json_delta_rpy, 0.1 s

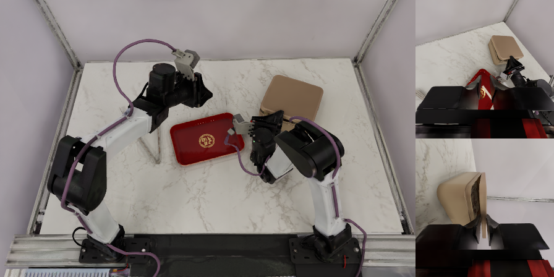R 428 -206 82, 97 -24 -9, 9 -2 100, 13. L 431 36 202, 66 -66 -35, -59 -75 30, 22. Camera -169 7 955, 50 3 -86, 0 -100 -3

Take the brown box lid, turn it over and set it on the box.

{"right": {"position": {"x": 0.0, "y": 0.1, "z": 0.4}, "grip": 0.00}, "left": {"grip": 0.26}}
